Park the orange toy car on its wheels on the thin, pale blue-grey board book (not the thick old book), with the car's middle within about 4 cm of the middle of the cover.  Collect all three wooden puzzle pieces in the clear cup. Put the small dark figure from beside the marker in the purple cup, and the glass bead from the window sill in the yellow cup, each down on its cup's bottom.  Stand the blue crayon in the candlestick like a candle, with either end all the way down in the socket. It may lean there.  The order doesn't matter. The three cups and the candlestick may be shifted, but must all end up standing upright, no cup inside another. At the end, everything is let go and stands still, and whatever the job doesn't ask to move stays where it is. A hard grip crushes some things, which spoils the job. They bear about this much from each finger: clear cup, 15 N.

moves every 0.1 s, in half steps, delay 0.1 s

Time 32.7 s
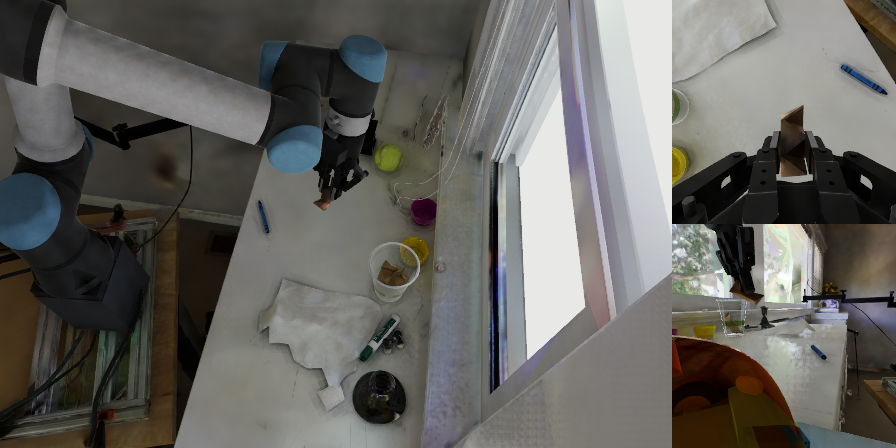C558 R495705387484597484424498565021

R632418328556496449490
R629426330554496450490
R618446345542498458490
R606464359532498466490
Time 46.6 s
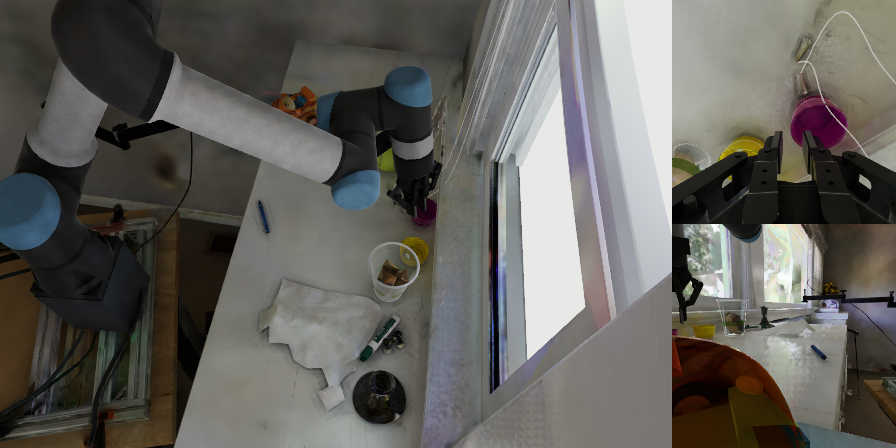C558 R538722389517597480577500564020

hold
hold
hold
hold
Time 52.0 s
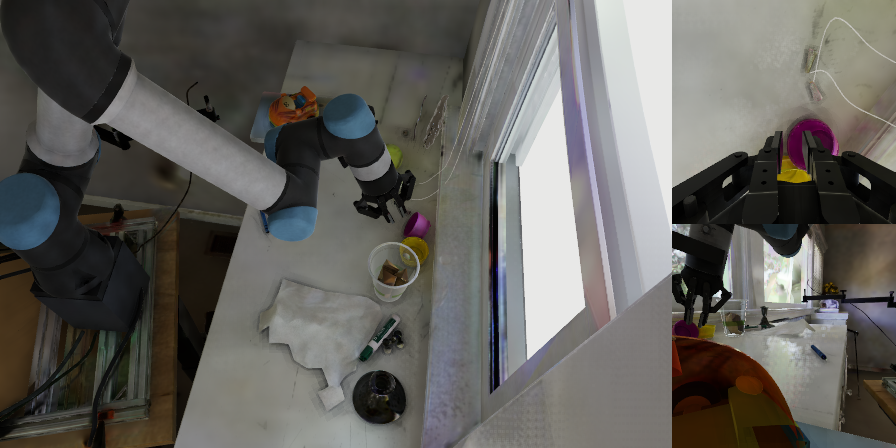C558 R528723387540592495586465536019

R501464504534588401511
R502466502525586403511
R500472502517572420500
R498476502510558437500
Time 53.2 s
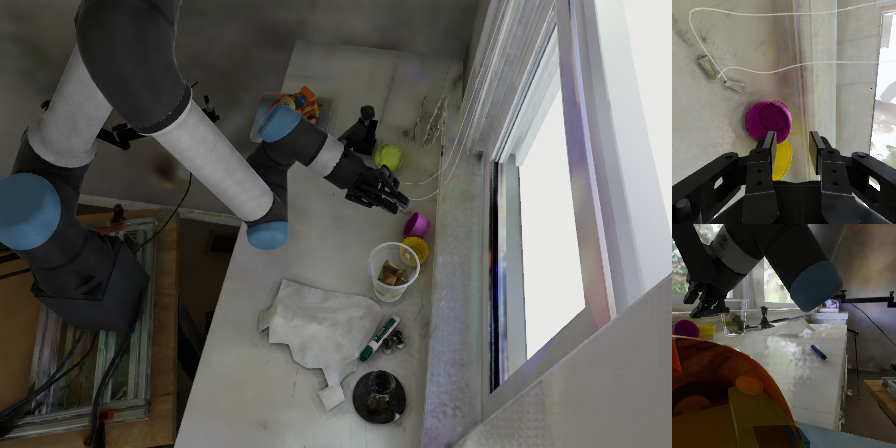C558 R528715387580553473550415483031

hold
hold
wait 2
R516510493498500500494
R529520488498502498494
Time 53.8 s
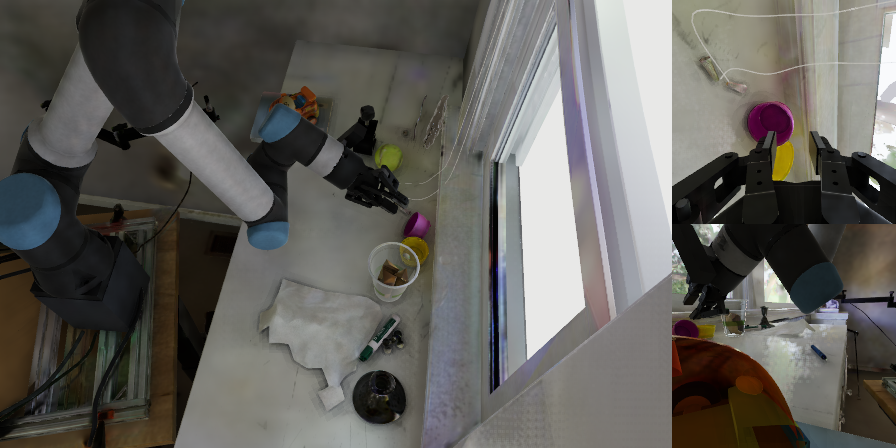C558 R528716387580553473550415483031

R545530483498502498489
R556536477498504498489
R557538475498504498495
R557536475498502498495
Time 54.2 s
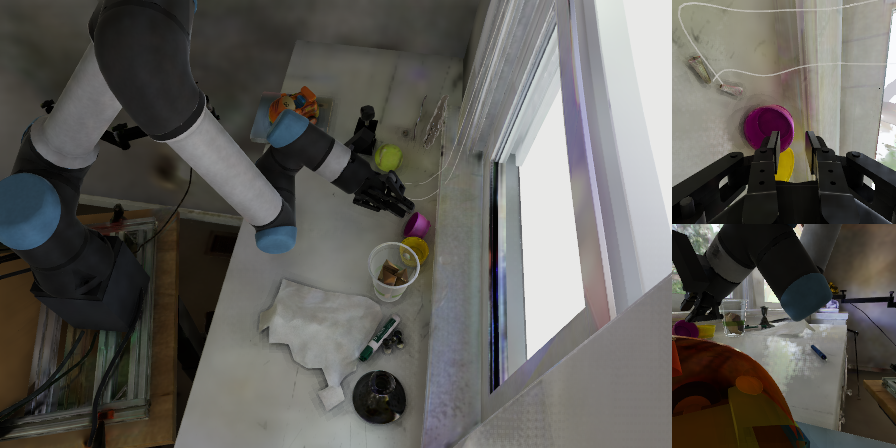C558 R533719386581552472549415483022

R548530478
R541526482
R528518486
R519512490
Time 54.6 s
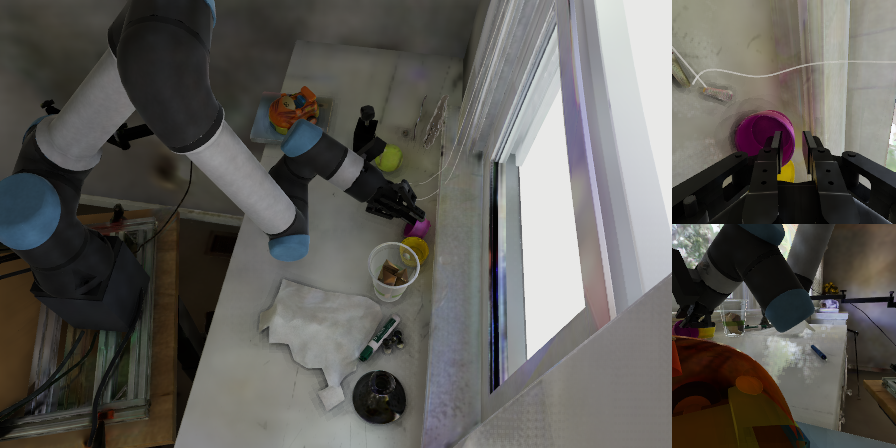C558 R539723384581552471549414483019

R510506492500500500490
R505504495500500500490
R503502495500502500481
R501500496500502500482
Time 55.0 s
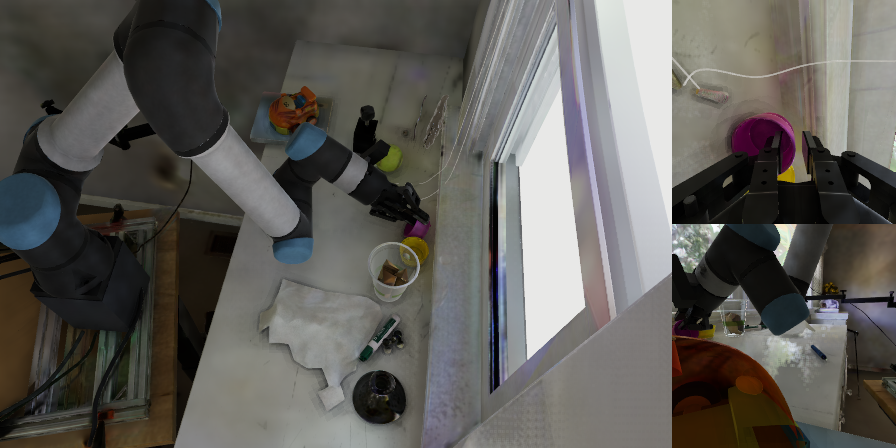C558 R541724383581551472549414483014

R501500496500502500491
R501500496500500500491
hold
hold
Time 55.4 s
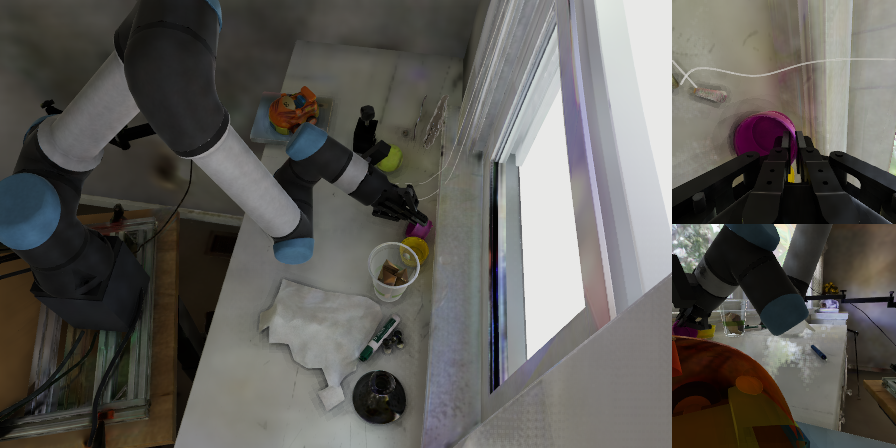C558 R541724383581551471548414483005

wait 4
R489492506
R477486509
R466480515504496511496
R459476518508494520496
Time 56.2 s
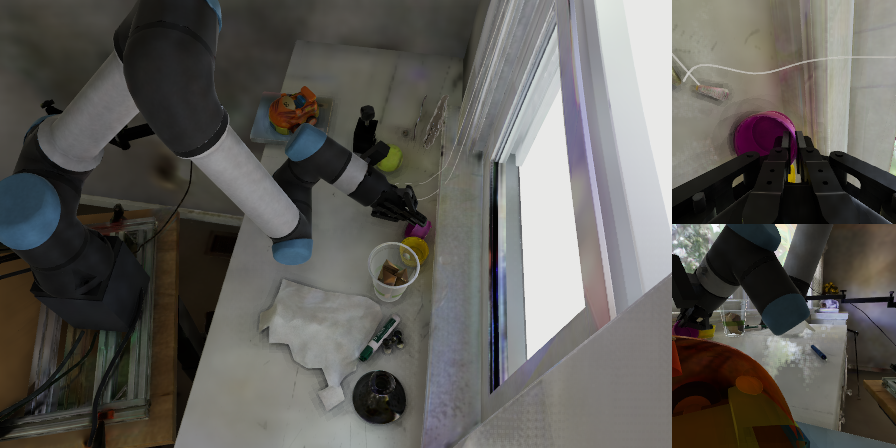C558 R540724383581552471549414483005

R453478520516484547496
R448480523522476570496
R444486521526466596496
R440490520529460613496
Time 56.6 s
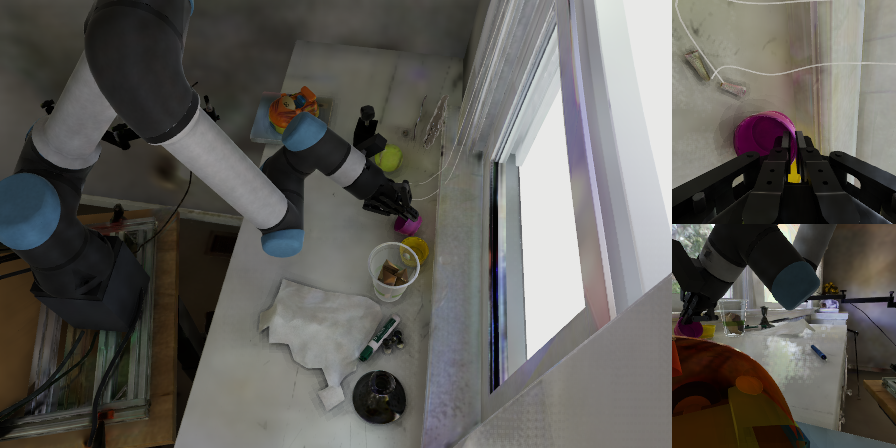C558 R535722385572566479563425482005

R439494517526458624496
R437494517522456634496
R437498515518456635496
R438500513512454634496
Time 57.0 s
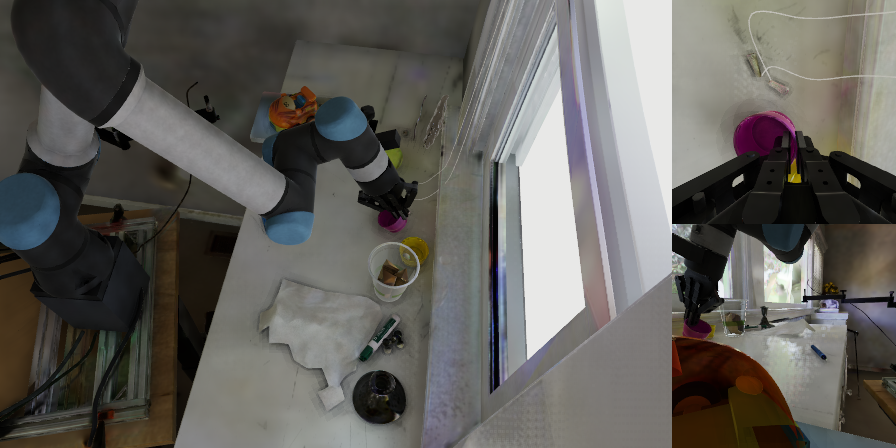C558 R530723387540592494591460489005

R443506510508462612496
R449512509507468590496
R460508506505478562496
R472504504504486538496
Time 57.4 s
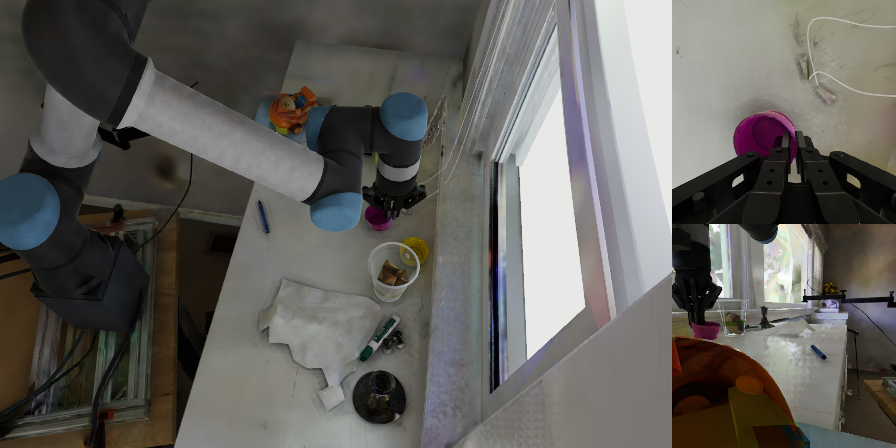C558 R524725388498600501600502502005

R485502503502494519496
R494500501500498510496
hold
hold
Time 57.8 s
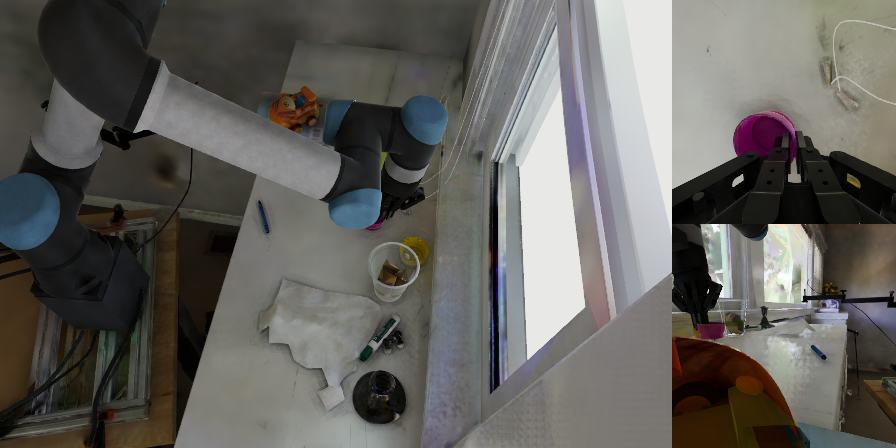C558 R522725389486599502599514506005

hold
hold
hold
hold
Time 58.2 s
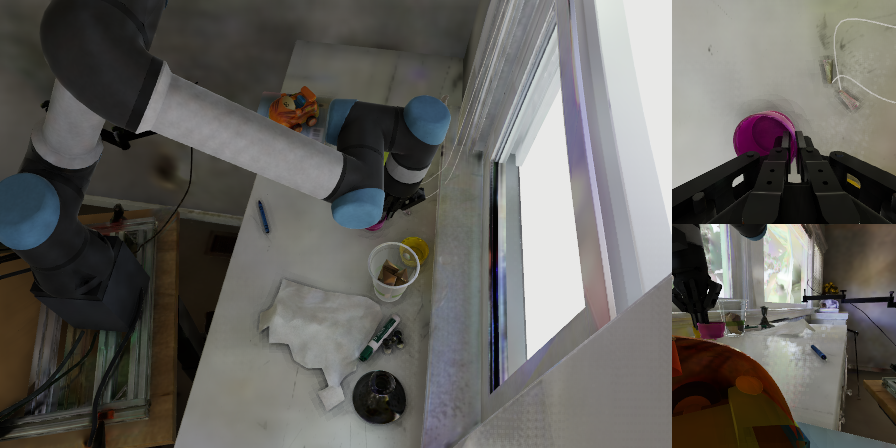C558 R522725388485599501599515506005

hold
R500512502
R500526502
R498530502
R498532500
R498524500
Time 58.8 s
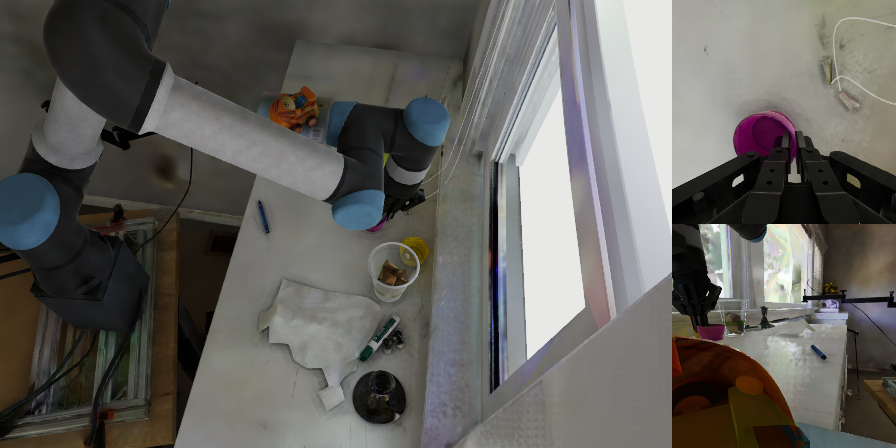C558 R522727389485599501599515506005

R498518500
R498512500500500500515
R498508500500500500515
R496504499500500500515
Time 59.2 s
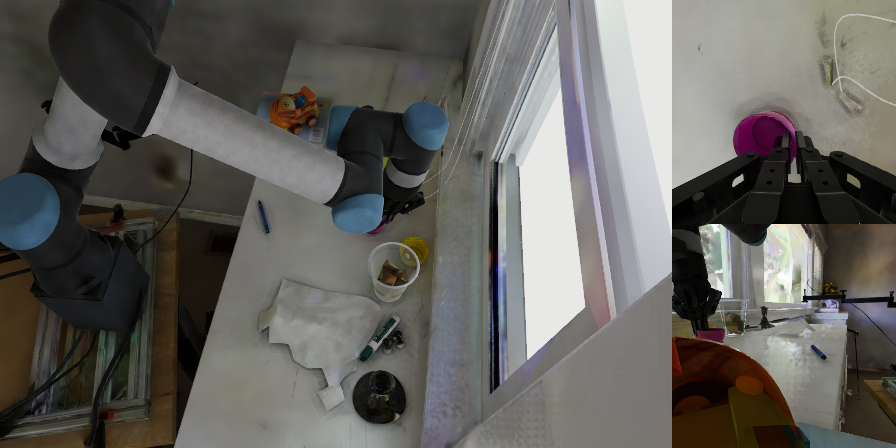C558 R522729389486599501599514506005

R496504499502500500515
R496502499
hold
hold
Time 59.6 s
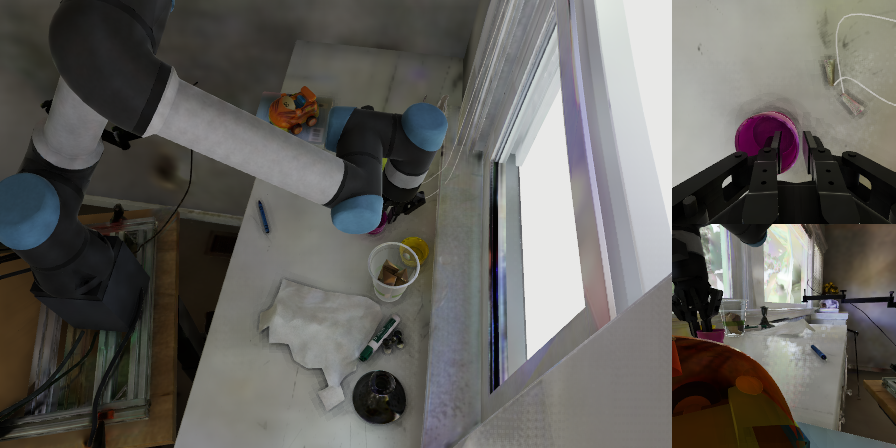C558 R522730389485599501599515506020

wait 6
R506474501
R508452500
R514414493
R518384485
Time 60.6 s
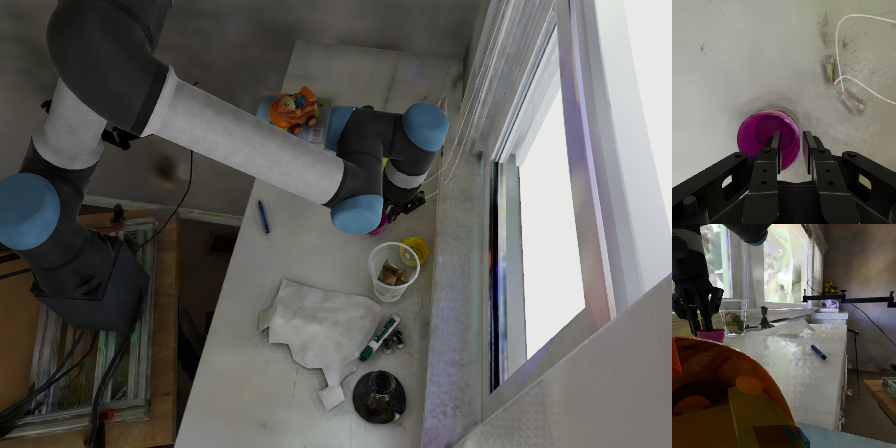C558 R522728389485599502599515506020

R518356455498496498500
R519338424500492498500
R515340383501476494500
R512348351504462493500
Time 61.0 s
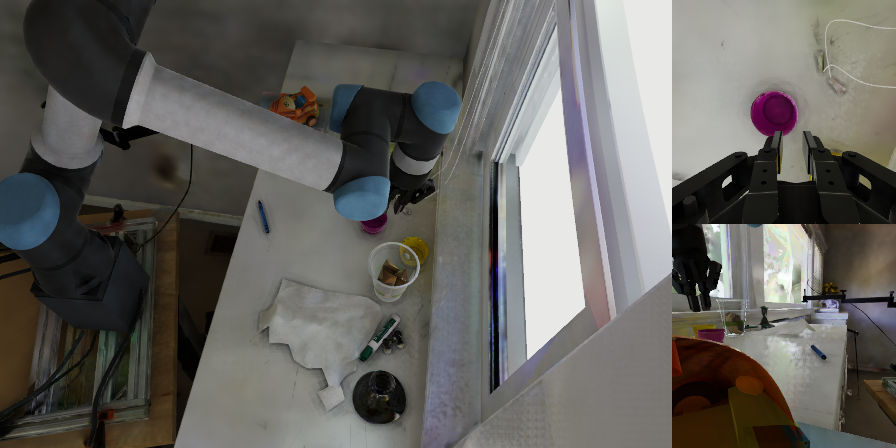C558 R524712384486599502599514507020

R509376320504448491500
R505400300505438489500
R502444285505432487500
R499480279505428487500
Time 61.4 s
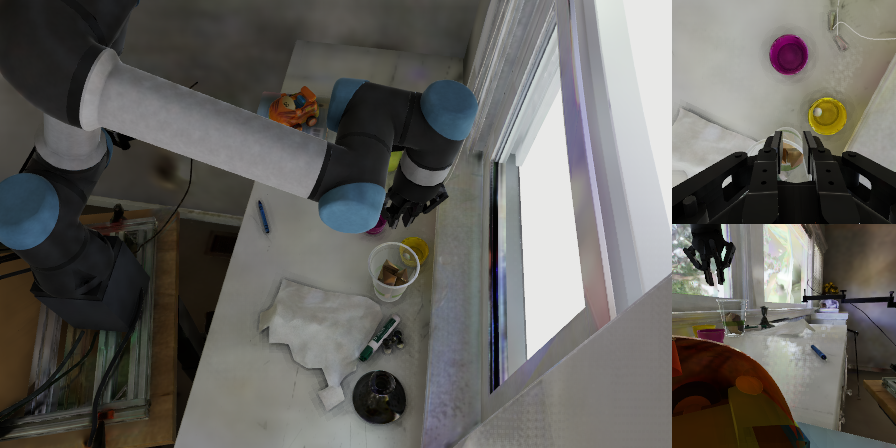C558 R525697364489599501596510526020

R497534287503426486540
R495578298503426486540
R493622333501426488540
R494656366501428488540
